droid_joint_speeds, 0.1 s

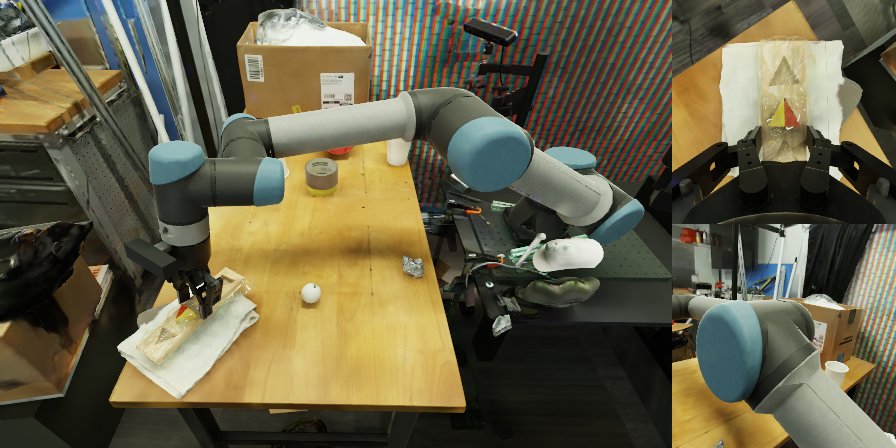R joints -164 -31 33 -101 -82 -44, 813 404 59, 10 17 -98, 87 -50 0, 49. Camera 530 811 627, 4 -75 -66, -100 -4 0

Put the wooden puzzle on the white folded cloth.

[0.00, 0.00, 0.04, -0.04, 0.00, 0.02, 0.90]
